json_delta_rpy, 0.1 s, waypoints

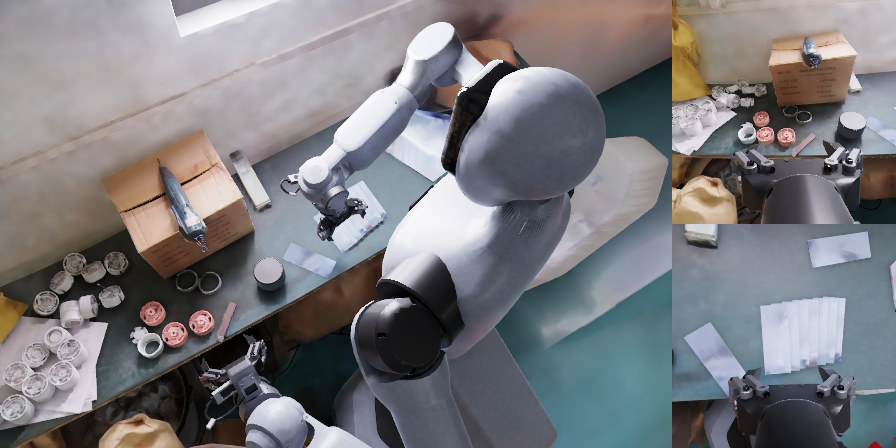R 336 -91 89, -3 -29 -96, -25 -93 29, 90. L 300 334 193, 78 -21 -59, -27 -96 -1, 90. Camera -123 473 1311, 34 -39 -86, -75 -66 0

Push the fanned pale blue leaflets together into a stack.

{"right": {"position": {"x": 0.5, "y": 0.1, "z": -0.3}, "rotation": {"roll": 0.0, "pitch": -0.5, "yaw": 0.3}}}
